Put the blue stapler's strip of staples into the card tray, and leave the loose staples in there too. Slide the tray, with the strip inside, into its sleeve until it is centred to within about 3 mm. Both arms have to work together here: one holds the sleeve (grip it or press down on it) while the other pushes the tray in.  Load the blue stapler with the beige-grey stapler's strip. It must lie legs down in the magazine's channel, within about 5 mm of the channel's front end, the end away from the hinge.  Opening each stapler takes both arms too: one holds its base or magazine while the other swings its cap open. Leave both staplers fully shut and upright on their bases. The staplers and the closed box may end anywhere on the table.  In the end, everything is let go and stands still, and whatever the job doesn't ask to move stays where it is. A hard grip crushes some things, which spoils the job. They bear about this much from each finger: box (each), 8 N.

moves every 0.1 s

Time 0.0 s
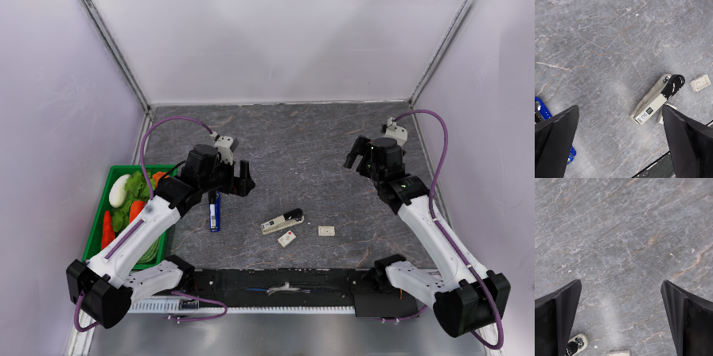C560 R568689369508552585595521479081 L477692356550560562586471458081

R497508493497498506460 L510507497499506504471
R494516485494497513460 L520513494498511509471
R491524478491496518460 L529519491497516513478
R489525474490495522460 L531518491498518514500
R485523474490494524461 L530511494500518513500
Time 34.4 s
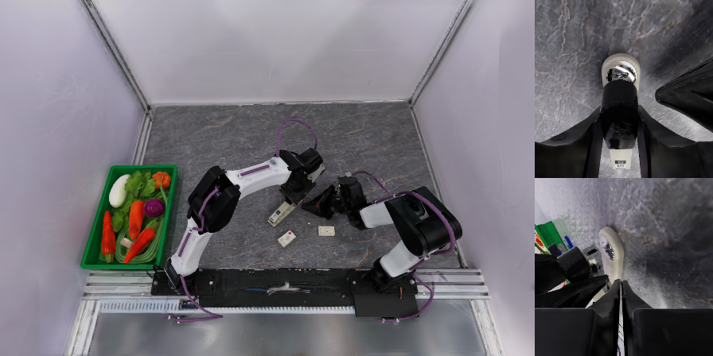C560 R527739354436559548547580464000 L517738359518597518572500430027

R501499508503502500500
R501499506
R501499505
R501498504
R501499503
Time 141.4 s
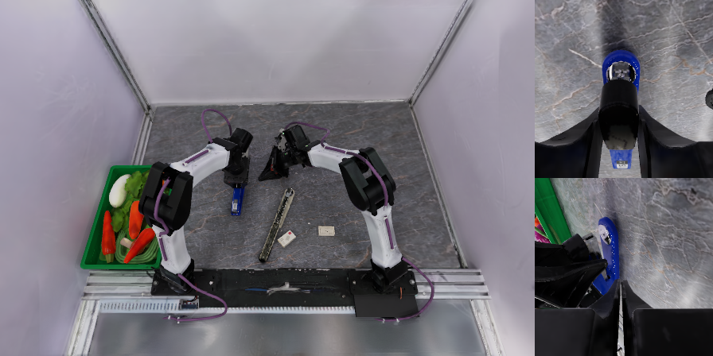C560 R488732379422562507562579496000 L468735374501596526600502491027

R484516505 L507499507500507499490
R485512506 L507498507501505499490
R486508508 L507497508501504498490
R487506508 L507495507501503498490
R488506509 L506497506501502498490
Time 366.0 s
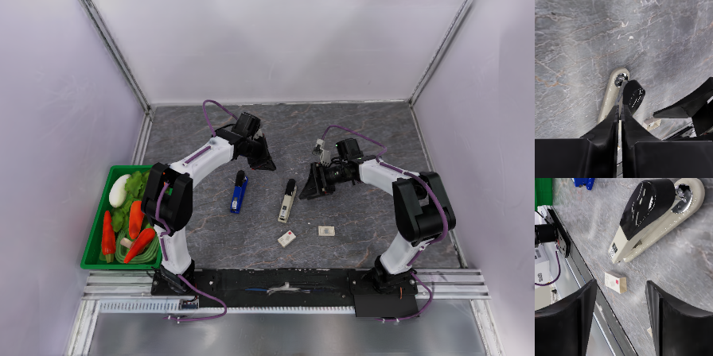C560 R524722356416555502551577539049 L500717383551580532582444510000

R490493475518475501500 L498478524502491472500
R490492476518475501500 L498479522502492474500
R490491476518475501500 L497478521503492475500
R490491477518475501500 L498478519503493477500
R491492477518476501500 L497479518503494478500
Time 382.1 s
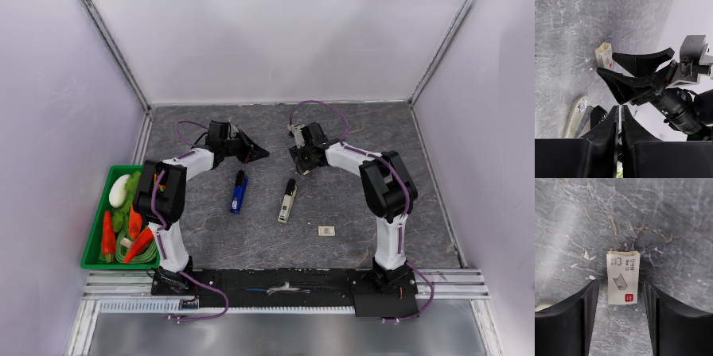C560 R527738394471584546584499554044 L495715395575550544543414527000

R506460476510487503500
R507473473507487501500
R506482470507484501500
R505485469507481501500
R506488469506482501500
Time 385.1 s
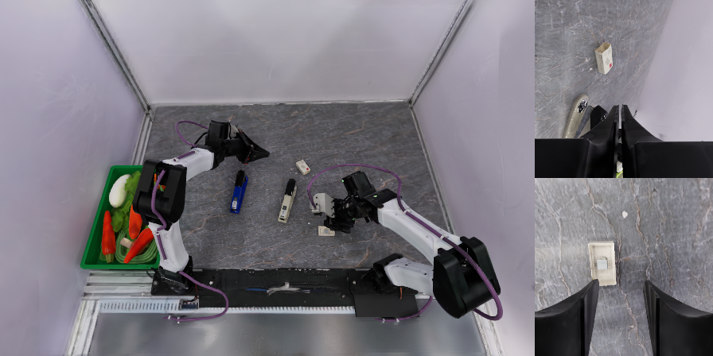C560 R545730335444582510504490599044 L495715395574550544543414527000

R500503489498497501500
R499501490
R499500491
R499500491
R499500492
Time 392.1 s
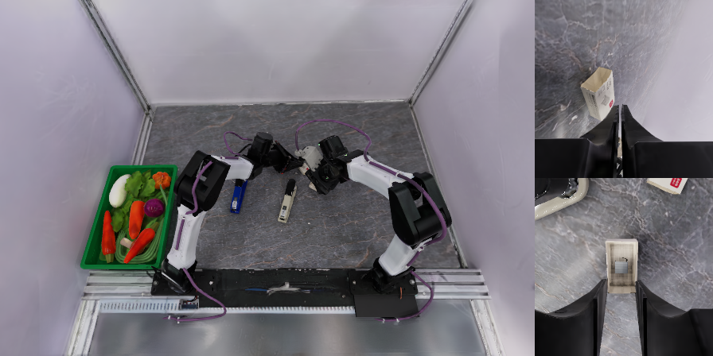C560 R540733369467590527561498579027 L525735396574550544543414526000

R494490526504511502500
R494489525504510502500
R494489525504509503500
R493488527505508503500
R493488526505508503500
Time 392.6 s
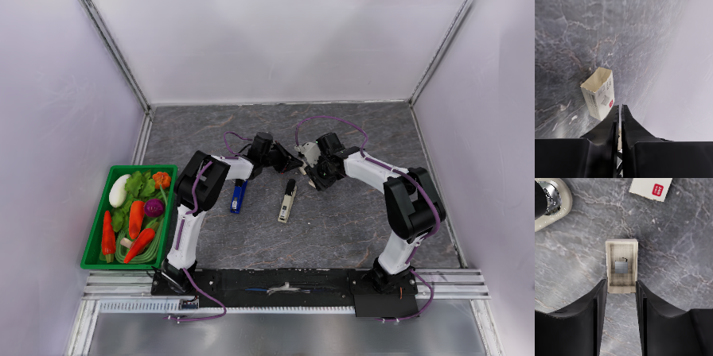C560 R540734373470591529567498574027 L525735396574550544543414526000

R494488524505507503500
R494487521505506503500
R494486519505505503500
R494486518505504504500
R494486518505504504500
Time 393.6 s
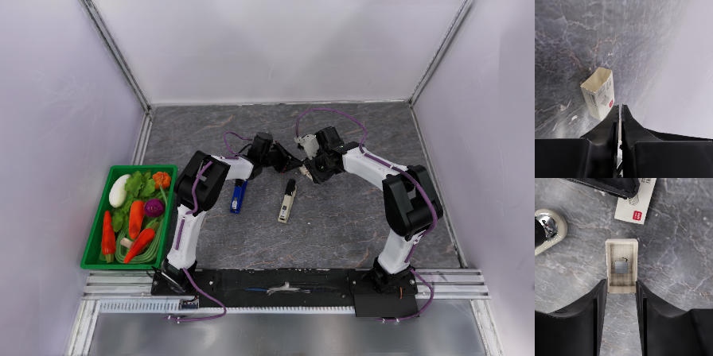C560 R538731378470589534571497570027 L525735396574550544543414526000

hold
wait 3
R500504500 L500503499
R500508500498499499500 L500506499
R500511500497499498500 L499509498
R500513499496499497500 L499512498
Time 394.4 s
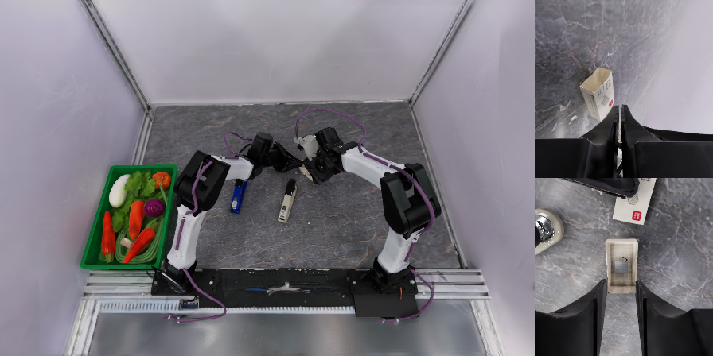C560 R538733378470590533572498570027 L526734397574550544543414526000

R500511500496499497500 L499514498
R501509499497499497500 L499516498
R501507498497499497500 L499516498
R501507497497499498500 L499519498
R500506497498499498500 L499522497497500501500
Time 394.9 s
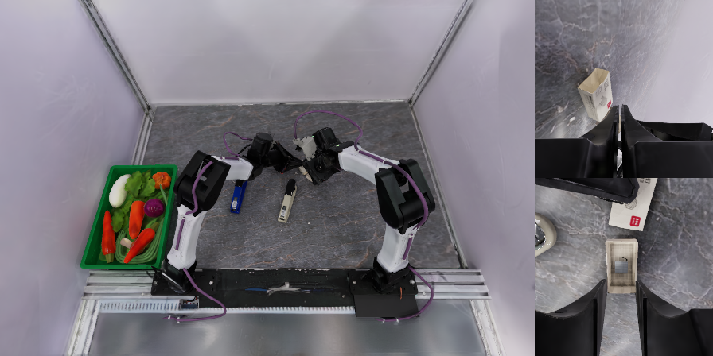C560 R538736379472591531572498570027 L526734397575549545542413525000

R500506498 L498522497497500501500
R499506498 L498520497497500501500
R499504498 L499517497
R499503499 L499515497
R499501499 L499516497
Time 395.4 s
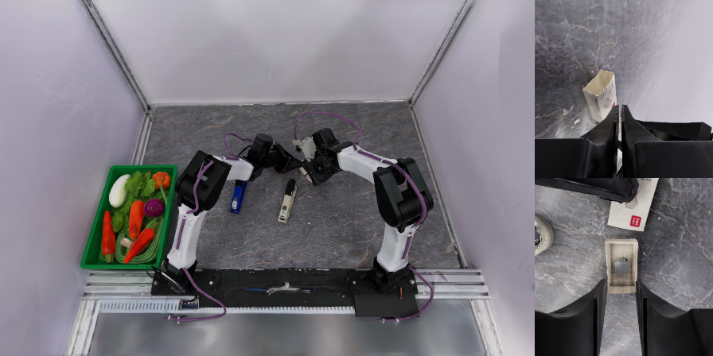C560 R538738379473592530572499570027 L526735397575549545542413525000

R499501499 L499516497
R499501499 L499515497497500501500
R499501499 L499511497
R499501499 L499504498
L499504498
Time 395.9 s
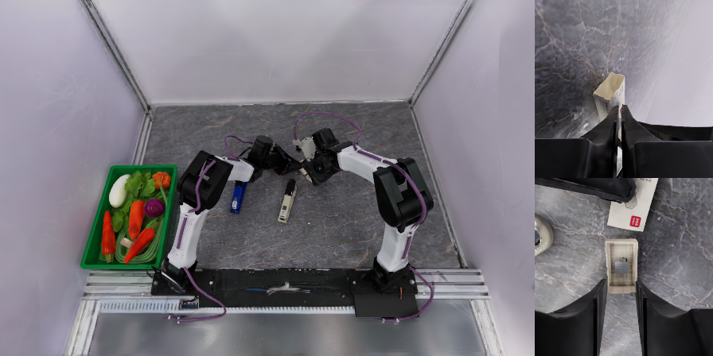C560 R538738379473592530572499570027 L526738397575549545542413526000

L499504497
L499504498
L499504498
L499504498
L499504498
L499504498
L499504498
L499504498
R499501500 L499504498
R497501501499499500500 L499503498
R496500502 L499504498
R495499502 L499503498
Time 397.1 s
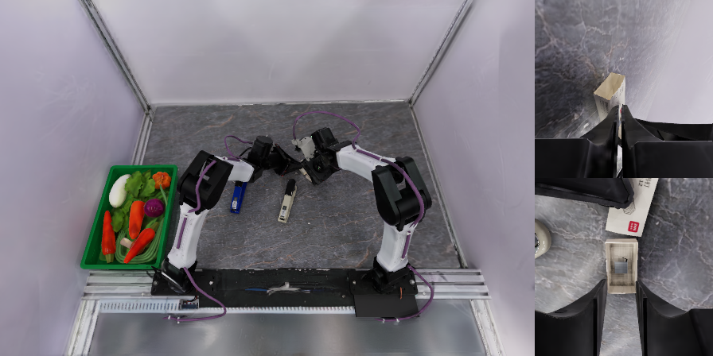C560 R538738380473592530571498570027 L526738396575549545542413526000

R495498502 L499503498
R495498502 L499503498
R495497503500499501500 L499503498
R495496502 L499503498
R498496501501499502500 L500503498
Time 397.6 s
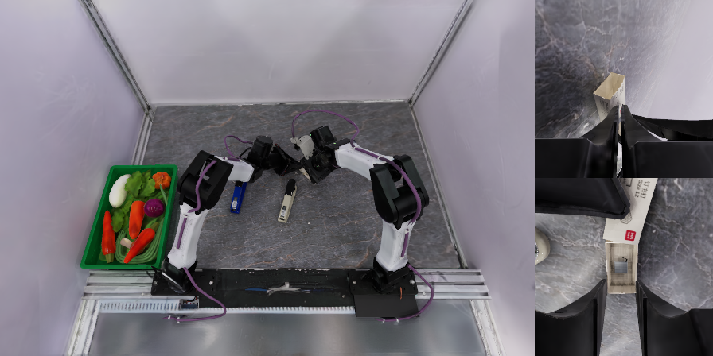C560 R537738382473592529571498570027 L526738396575549545542413526000

R499496502 L499503498
R500497503502499502500 L499503498
R502497504502499502500 L499503499
R501497503503499503500 L499503498
R501498503504499504500 L499503499
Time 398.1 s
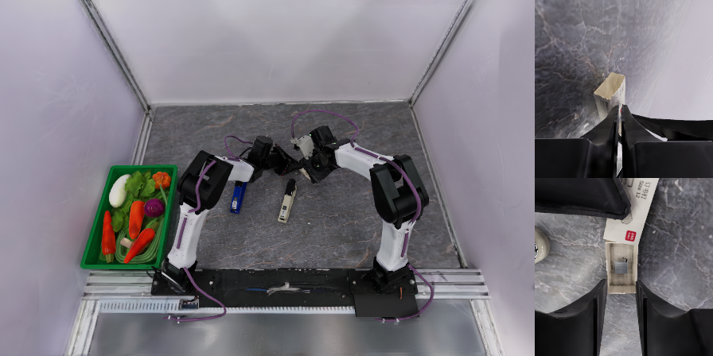C560 R537738382473592530570498571027 L526738396575549545541413526000

R498498504503504504500 L500503499
R497498505503508504500 L499503499
R495497506503512504500 L499503499
R493498506503513504500 L499503499
R492498507504514504500 L499502499
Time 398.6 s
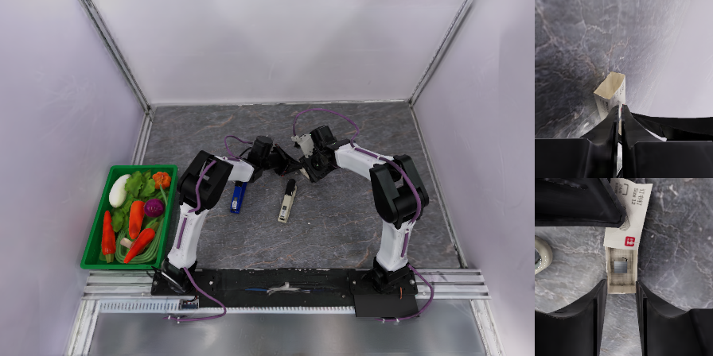C560 R536738383472591531574500567027 L526738396575549544541413526000

R491499508505515503500 L500502499
R493499507504512502500 L499502500
R495500506504509502500 L499502500
R497500504503506502500 L499502500
R498499503503504502500 L500502499
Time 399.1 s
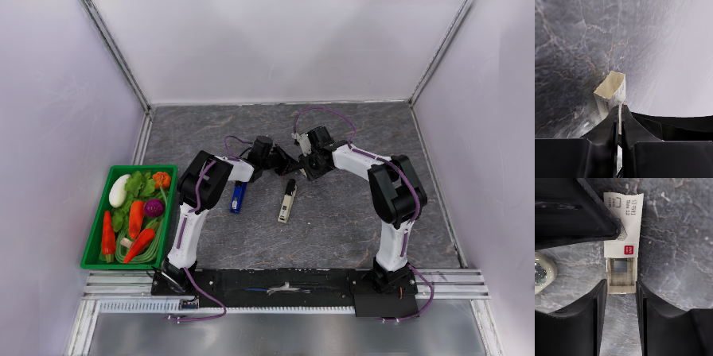C560 R534738384475590536581499559027 L526738396575549544541413527000

R498500502503503501500 L500502500
R499500502503503501500
R499499502502502501500
hold
hold
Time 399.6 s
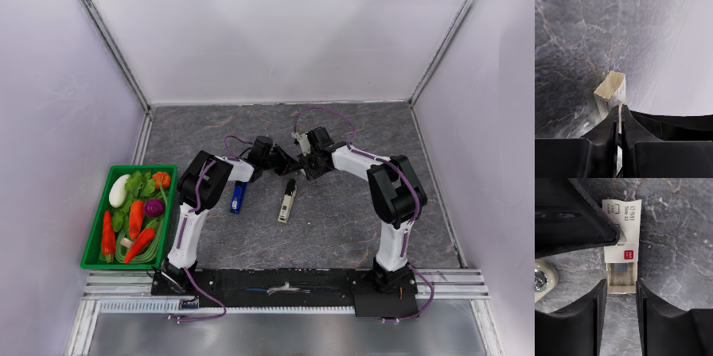C560 R534738385474589539582499557027 L526738396575549544541413527000

R501499499
R501499499
R502498499
R502498499
R501498498500500500515
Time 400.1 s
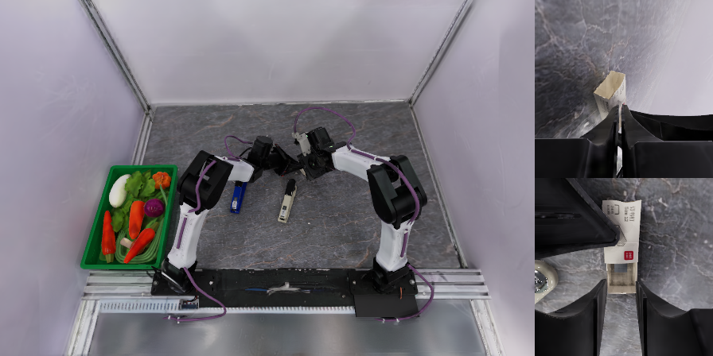C560 R534738385474589539582499557028 L526738396575549544541413527000

R501498498500500500515
R501498498500500500512
R499497499
R499496500
R499496500
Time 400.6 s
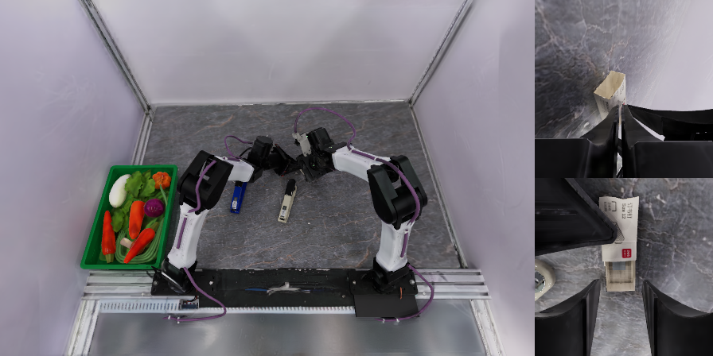C560 R534738385475589539583498556042 L526738396575549544541413527000

R499498499
R500499496501500501500
R503500492502500502500
R505501489503501503500
R504499491505501504500
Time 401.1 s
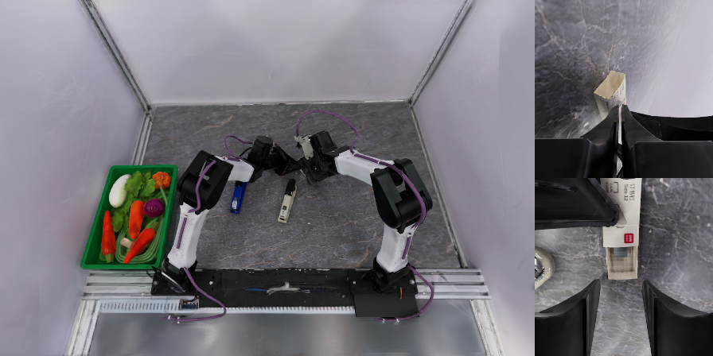C560 R536738381475588540583498556042 L526738396575549544541413527000

R503498494506502505500
R502498496506502505500
R500498499505502504500
R498498503504502504500
R497499506503502503470
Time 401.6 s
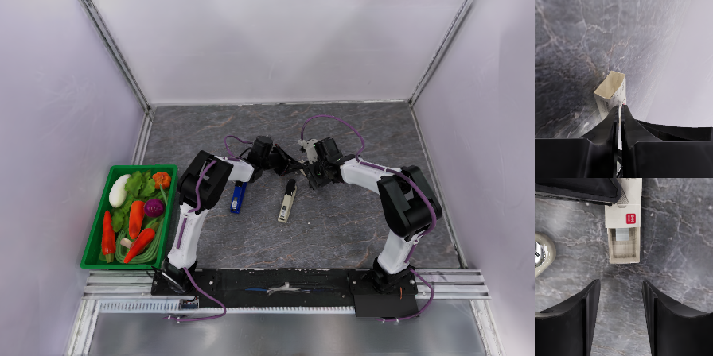C560 R537738379473585545583497555038 L526738396575549544541413527000

R498500505501501502470
R499501503501501502477
R499501502
R499501502
hold
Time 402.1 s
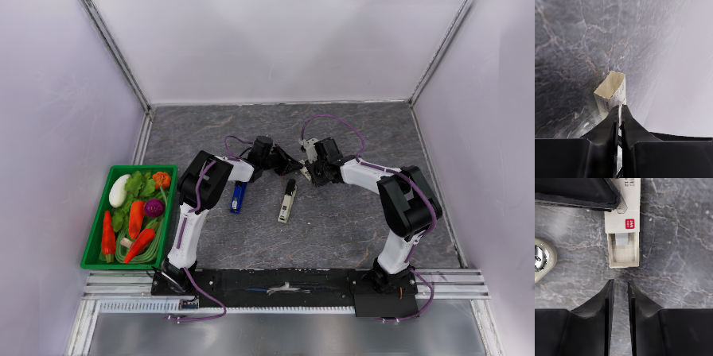C560 R537738379472584547584498555012 L526738396575549544541413527000

hold
R498502503
R496502506
R494503509
R492503512
R490502516
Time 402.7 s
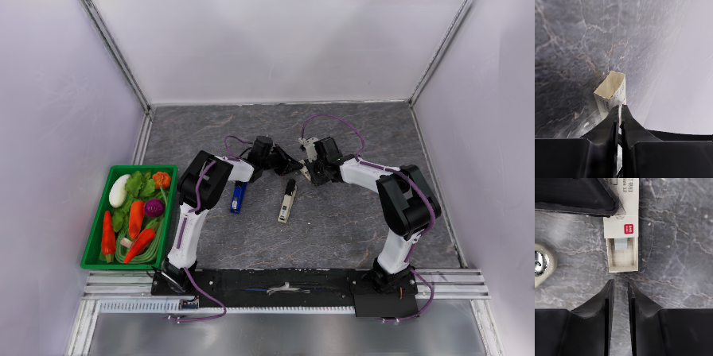C560 R536738381472584547584498554012 L526738396575549544541413527000

R489502517
R489501516
R490502514
R492503510
R492504508
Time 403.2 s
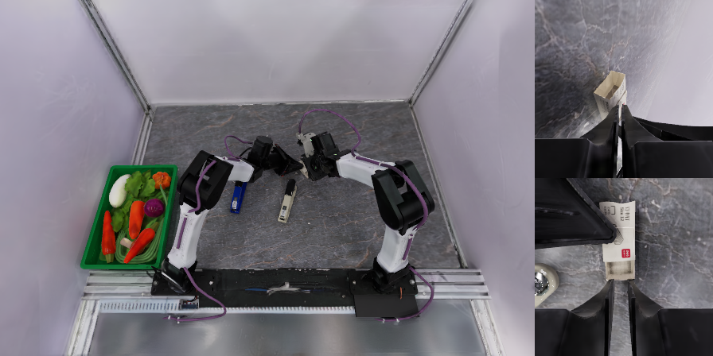C560 R534737385471583548584498554012 L526738396575549544541413527000

R492504508
R491504510
R490504512
R491504510
R493505507
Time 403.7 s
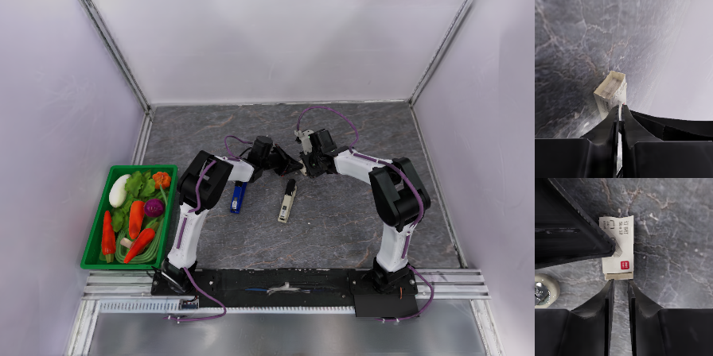C560 R533737388471583548584499553012 L526738396575549544541413527000

R496505504
R496504503
R496504503
R495504503
R496504502
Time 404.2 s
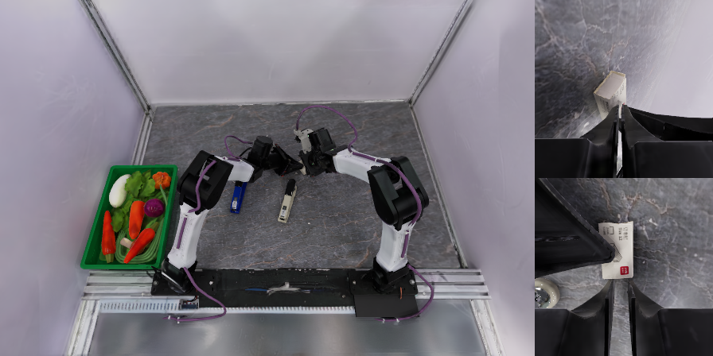C560 R532737389471583548585499553012 L526738396575549544541413527000

R498504499
R498503499
R498503499
R497501500
R498497501
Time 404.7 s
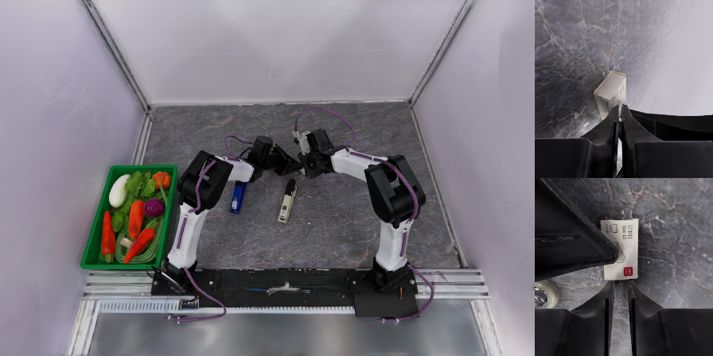C560 R532740388472585545584499554012 L526738396575549544541413527000

R499494502
R500494503
R500494503
R501495499
R503496496501500500500
R505497493
R507497490500500500500
R507497490 L500497500
R506498490 L500494500
R506499492 L500491500
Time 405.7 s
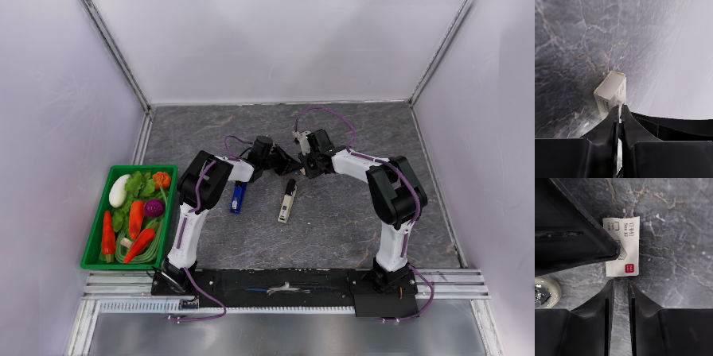C560 R532739388472584546584499554012 L526738396575549544541413527000

R506501492 L500489500
R506501492 L500489500
R506501492 L500489500
R507495491499500499528 L500483500
R506489492500500500528 L500477500
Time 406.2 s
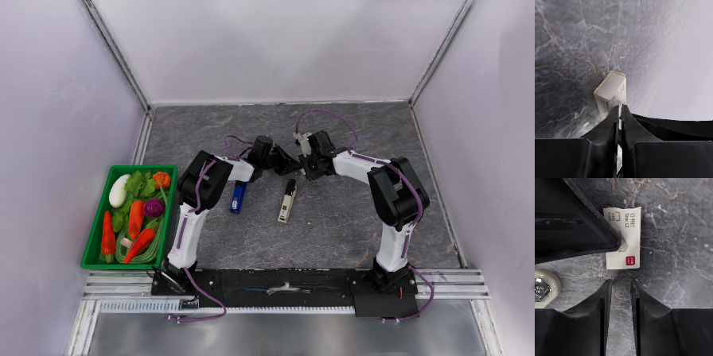C560 R533738386472584545584499554028 L526738396575550544542413527000

R506478492500500500521 L499472500
R507471490 L500467500
R508467488497500498500 L495455498502500499540
R508463489497500498500 L491444497503500498540
R506458492497500498500 L486434494504500497535
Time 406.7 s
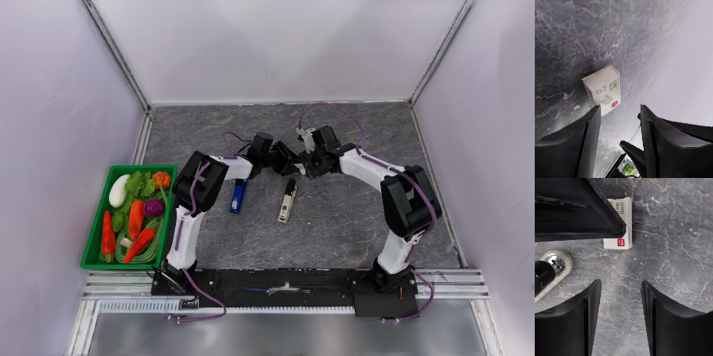C560 R534727383471584546584499554040 L524735393573555540545417531038

R506455494 L481437490503500498500
R505467495 L481427496508499494500
R505482495 L489423506512499491500
R505495495497500498500 L498427512515500489500
R504500497497500498500 L500430510514501489500
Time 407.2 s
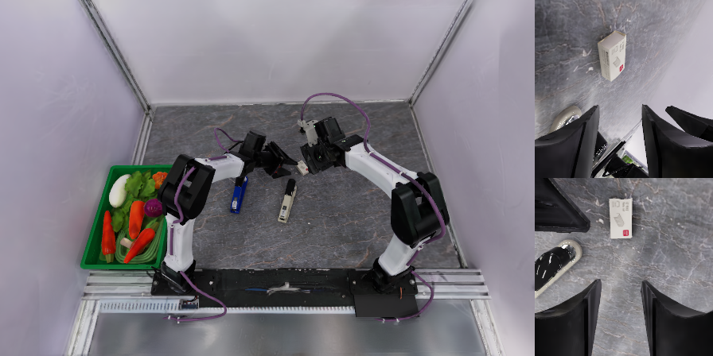C560 R535717382471584546584499554040 L517729388569562537550422537039

R502499500 L498432507513501489500
R501498502 L498431508514501489500
R500497504 L498425508515500488500
R500500503 L499426508515501488500
R501502502 L499430507514501488500
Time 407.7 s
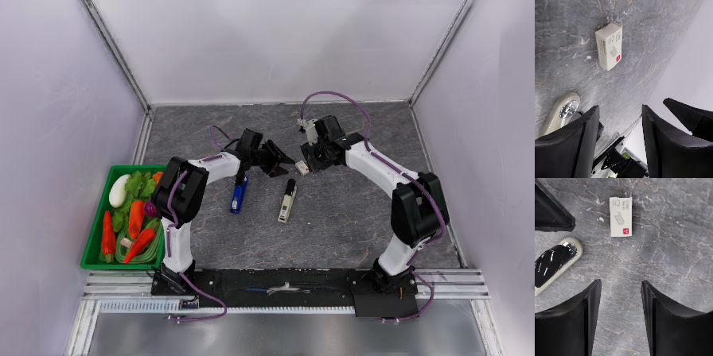C560 R535716382472584546584498555040 L514725387569563537551423538039

R501504501 L499433507514501488500
R501504501 L499435507514501488500
R500504500 L500436507514501488500
R500504500 L501435507515501488500
R500503500 L501435507515501488500
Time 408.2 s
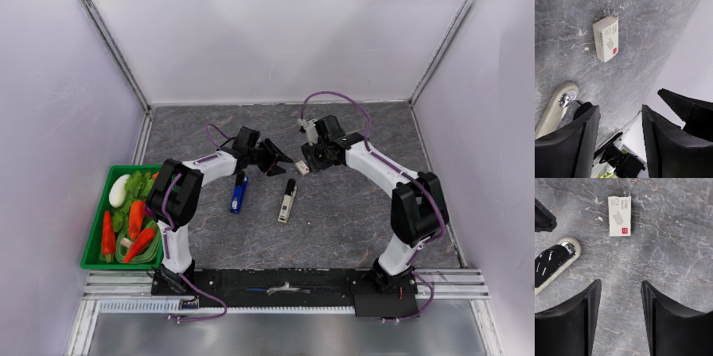C560 R535716382472585545584498555040 L512722386569563536550423539039

R500502500 L501437508515501489500
L502440509515501489500
L503442510515501489500
L505443511515501488500
L505443511515501488500
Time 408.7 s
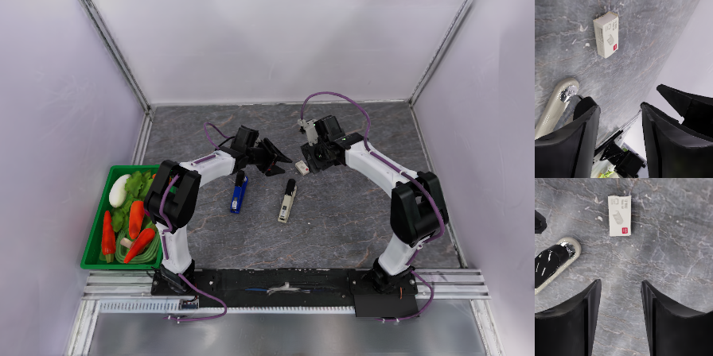C560 R535717382472585545584498555040 L511720385568563536551423539039

L505442511515501488500
L505444512515500488500
L506451511514500490500
L507464510511500492500
L506480508507500495500
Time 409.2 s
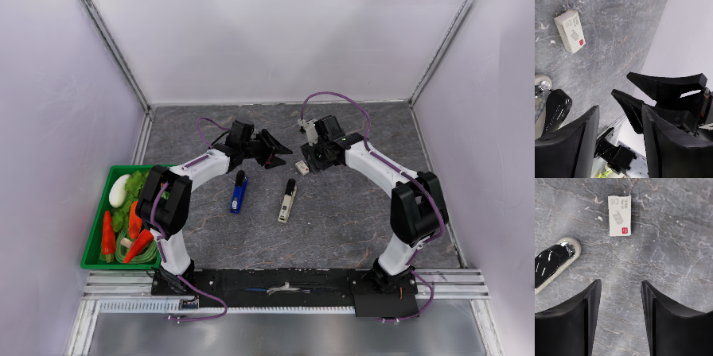C560 R535717382472585545584498555040 L512708387574553541545416529039

L504491506504499497500
L503496505
L502498504
L501501502
L501502501
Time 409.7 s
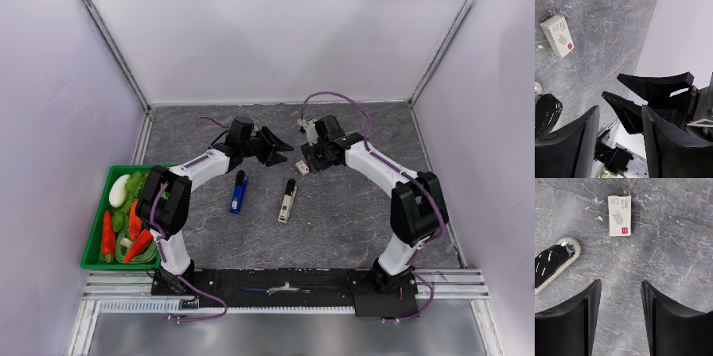C560 R535717382472585545584498555040 L513705388575550543542413527039

L500503501
L500503501
L500503500
L500503501
L500503500
L500503500
L500503500
L500502500
L500502500
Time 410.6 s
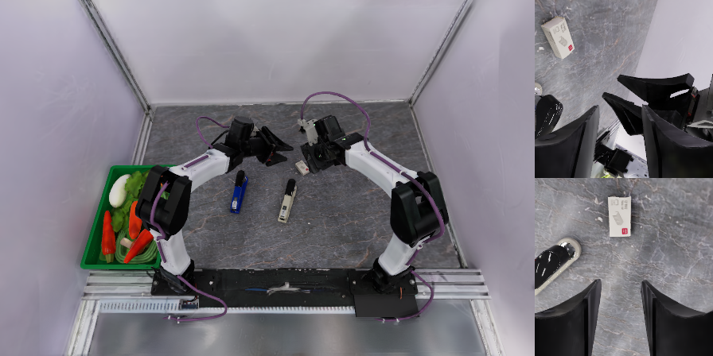C560 R535717382472585545584498555040 L512705388574550544542413527039

L500502500
L500502500
hold
L500502499
L500502499
L500502499
L500502500
L500502500
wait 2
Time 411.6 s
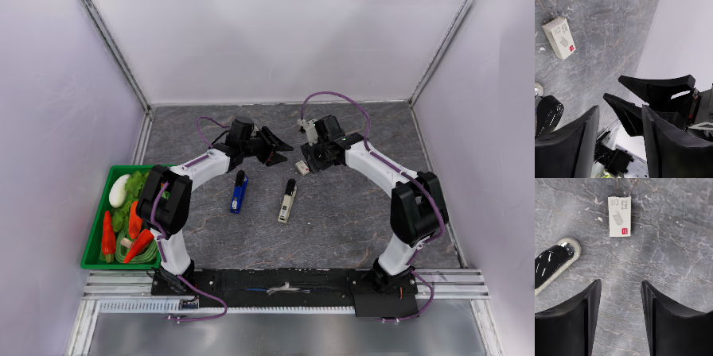C560 R535717382472585545584498555040 L512706388574550544542414528039

done
